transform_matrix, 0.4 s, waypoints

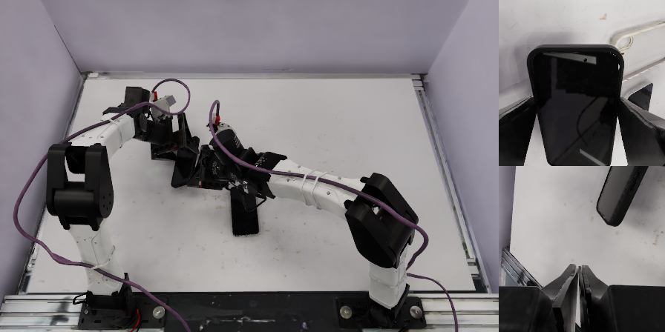R 283 144 140, 38 71 -59, 26 -70 -67, 0. L 418 187 61, 30 -54 -78, -6 -83 55, 75. Camera -153 1 944, 51 0 -86, 0 -100 -1
right matrix: 0.887 0.257 0.384 0.283 -0.104 -0.699 0.708 0.144 0.450 -0.668 -0.593 0.140; gripper: 0.000
left matrix: 0.951 -0.061 0.303 0.418 0.121 -0.830 -0.545 0.187 0.285 0.554 -0.782 0.061; gripper: 0.075

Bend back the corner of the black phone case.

right matrix: 0.870 0.292 0.398 0.304 -0.104 -0.679 0.727 0.155 0.482 -0.673 -0.560 0.144
left matrix: 0.930 -0.084 0.359 0.422 0.184 -0.738 -0.649 0.178 0.319 0.669 -0.671 0.091; gripper: 0.035
